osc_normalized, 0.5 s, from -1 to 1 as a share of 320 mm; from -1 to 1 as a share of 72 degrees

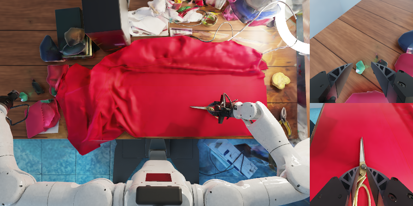R 308 -287 15, 6 56 -83, 99 -11 0, 17. L 367 754 117, 44 29 -85, 58 -81 3, 59. Camera 302 5 1123, 3 1 -100, 1 -100 -1

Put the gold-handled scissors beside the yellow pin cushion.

[-0.003, 0.000, 0.037, 0.000, 0.000, -0.003, 0.99, 0.000, 0.000, 0.000, 0.000, 0.000, 0.000, -0.31]
